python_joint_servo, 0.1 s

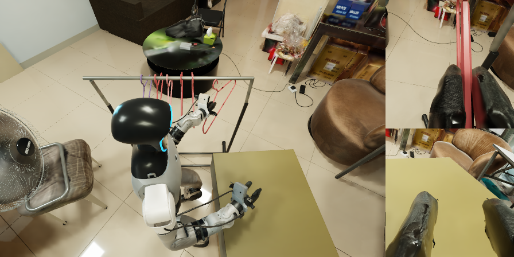R joints -5 -14 14 6 -7 -7 19, 353 -64 841, 83 55 -13, 55 -72 42, 36. L joints -1 5 37 -32 -25 41 26, 271 371 882, 68 69 -25, 74 -63 26, 7. Camera 73 -269 1584, 8 58 -81, 99 -14 0
right.servo_j([-0.095, -0.247, 0.252, 0.112, -0.119, -0.127, 0.326])
right.gripper.move(0.036)
left.servo_j([-0.017, 0.090, 0.642, -0.554, -0.436, 0.723, 0.457])
left.gripper.move(0.007)

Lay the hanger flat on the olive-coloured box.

right.servo_j([-0.147, -0.310, 0.323, 0.184, -0.224, -0.322, 0.351])
left.servo_j([0.082, 0.095, 0.924, -0.764, -0.835, 1.015, 0.375])
left.gripper.move(0.000)
